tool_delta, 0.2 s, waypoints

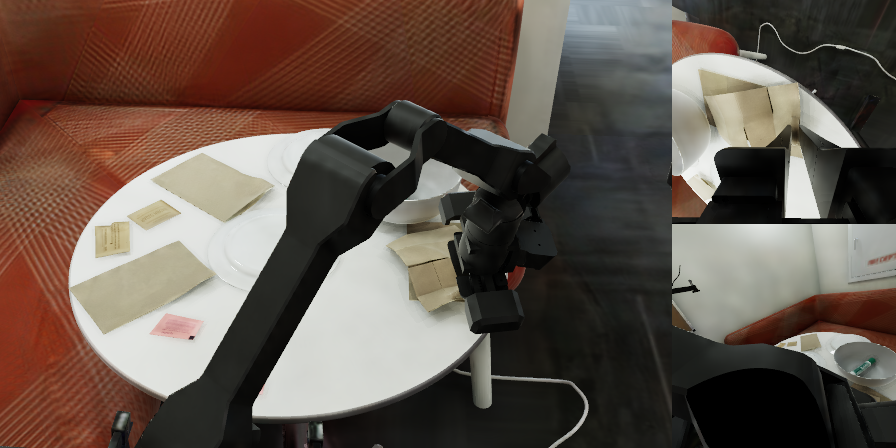R 167 752 827, -6 95 30, 14 30 -94, 6. Camera 790, 0 62 79, 100 0 0

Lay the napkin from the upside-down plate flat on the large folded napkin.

R500503507500500500494
